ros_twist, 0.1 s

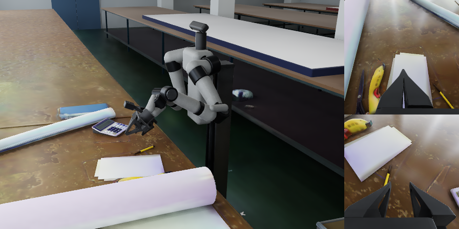R 420 139 80, 60 41 -68, 57 -82 0, 44. L 535 387 191, 75 -10 -65, -13 -99 0, 0. Base. Camera 849 1864 823, -31 -89 -34, -94 33 0

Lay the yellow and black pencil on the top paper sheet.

right_twist: {linear: {x: -0.043, y: 0.126, z: -0.060}, angular: {x: -0.03, y: 0.04, z: 0.24}}
right_gripper: {position: 0.043}
left_twist: {linear: {x: 0.012, y: 0.028, z: 0.021}, angular: {x: 0.00, y: 0.00, z: 0.00}}
left_gripper: {position: 0.000}
cmd_vel: {linear: {x: 0.000, y: 0.000}, angular: {z: 0.00}}
